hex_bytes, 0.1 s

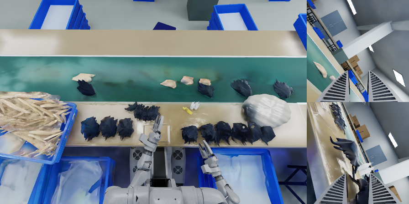R 378 1297 281, -30 9 95, 37 -91 21, 50. L 56 1139 431, 33 -18 93, 44 -84 -32, 43. Camera 1360, 1 90 44, 100 -1 0

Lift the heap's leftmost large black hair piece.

7FD7FC801800800800968800800800800800800A39
